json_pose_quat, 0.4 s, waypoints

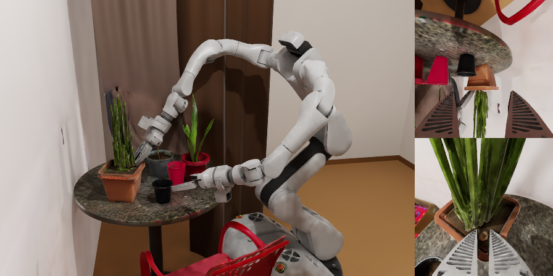R 752 -83 161, 63 8 -77, 12 -99 0, 22. L 616 220 171, 55 -75 -36, 80 59 0, 111. Camera 1030 1619 895, -33 -88 -34, -94 35 0
{"right": {"position": [0.752, -0.083, 0.161], "rotation": [0.022, -0.940, -0.055, -0.335], "gripper": 0.022}, "left": {"position": [0.616, 0.220, 0.171], "rotation": [0.505, 0.371, 0.737, -0.255], "gripper": 0.111}}

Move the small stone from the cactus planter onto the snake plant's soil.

{"right": {"position": [0.752, -0.083, 0.154], "rotation": [0.020, -0.940, -0.059, -0.336], "gripper": 0.024}, "left": {"rotation": [0.504, 0.371, 0.737, -0.255], "gripper": 0.112}}
